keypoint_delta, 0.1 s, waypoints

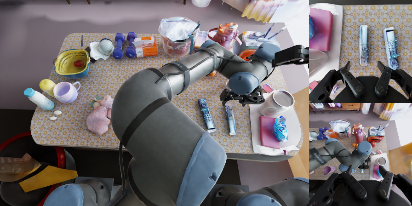R 353 345 280, 1 90 44, 100 1 -4, 88. L 358 704 333, -1 99 -14, -100 0 4, 88. Camera 757, -2 90 44, 100 3 0

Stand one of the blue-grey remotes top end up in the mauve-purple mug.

L500529498537500499461500502
